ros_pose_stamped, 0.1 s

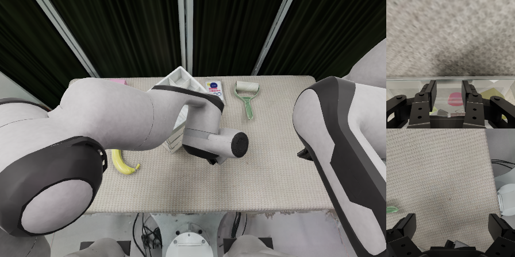R 322 -352 319, -4 2 -100, -96 26 4, 85. L 436 -58 34, 38 39 -84, -69 72 3, 32. Camera 140 -55 837, 39 -1 -92, -2 -100 0
right_pose: {position: {x: 0.3215, y: -0.3517, z: 0.3189}, orientation: {x: 0.607, y: -0.795, z: -0.018, w: 0.011}}
right_gripper: {position: 0.0850}
left_pose: {position: {x: 0.4362, y: -0.0585, z: 0.0341}, orientation: {x: -0.352, y: 0.891, z: 0.119, w: 0.260}}
left_gripper: {position: 0.0318}

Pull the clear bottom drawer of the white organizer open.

left_pose: {position: {x: 0.4404, y: -0.0583, z: 0.0284}, orientation: {x: -0.361, y: 0.892, z: 0.105, w: 0.254}}
left_gripper: {position: 0.0319}
